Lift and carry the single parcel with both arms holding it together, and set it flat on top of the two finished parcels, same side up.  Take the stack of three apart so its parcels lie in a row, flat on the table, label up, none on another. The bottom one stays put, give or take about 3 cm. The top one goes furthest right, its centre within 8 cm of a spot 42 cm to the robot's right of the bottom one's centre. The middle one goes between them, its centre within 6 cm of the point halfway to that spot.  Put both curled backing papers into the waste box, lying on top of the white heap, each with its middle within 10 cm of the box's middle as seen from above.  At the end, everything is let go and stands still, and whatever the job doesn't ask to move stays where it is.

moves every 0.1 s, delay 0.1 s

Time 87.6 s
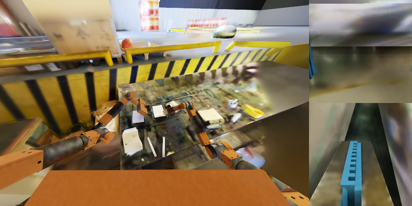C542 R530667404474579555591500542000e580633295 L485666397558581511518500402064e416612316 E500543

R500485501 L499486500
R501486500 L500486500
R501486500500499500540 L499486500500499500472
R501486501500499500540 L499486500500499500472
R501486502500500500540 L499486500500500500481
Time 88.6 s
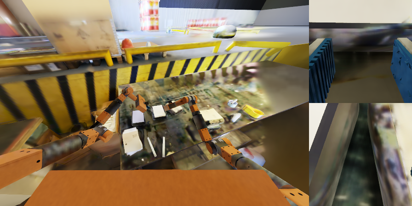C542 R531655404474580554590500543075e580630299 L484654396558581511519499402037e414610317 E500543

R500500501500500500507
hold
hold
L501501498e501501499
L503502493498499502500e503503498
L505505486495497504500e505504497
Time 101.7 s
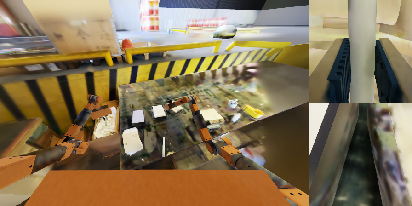C542 R531655404474580555590500543088e580629300 L377672381496600509590500543014e377622301 E500543

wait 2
L500502500
L500505500
L501505500
L500505499
L500505500
L500505500
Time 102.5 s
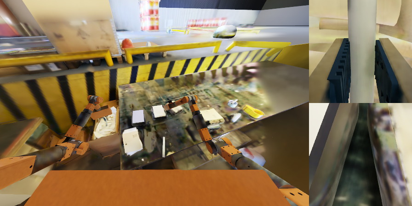C542 R531655404474580555590500543088e580629300 L377673382496600509590500543014e377623301 E500543

L500505499
L500505499
L500505500
L500505500
L500505500
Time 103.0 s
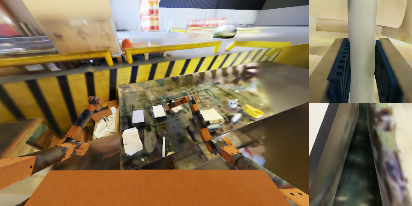C542 R531655404474580555590500543088e580629300 L377676382496600509590499543014e377623300 E500543

L500505500
L500503500
hold
L500501500
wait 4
L500501500500500500522
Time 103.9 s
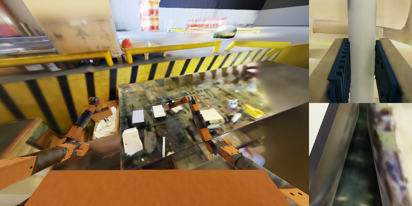C542 R531655404474580555590500543088e580629300 L377677382496600509590500543014e377624300 E500543

L500501499500500500522
L500500500500500500514
hold
hold
hold
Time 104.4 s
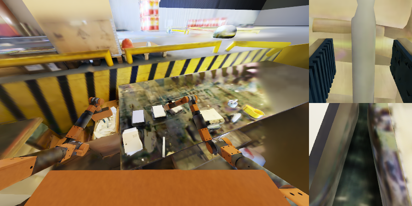C542 R531655404474580555590500543088e580629300 L377678381496600509590500543036e377624300 E500543

hold
L500494500
L500488500
L500486500
L500486501
L500486501
L500486501
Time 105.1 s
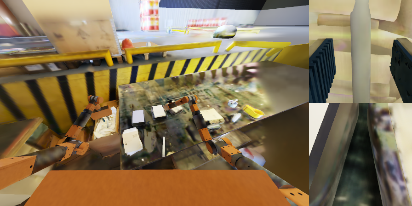C542 R531655404474580555590500543088e580629300 L378673381496600508591500542036e377623301 E500543

L500491501
L500497501
hold
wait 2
L513497498499501499500e504501501
L546488493498503497500e514500506
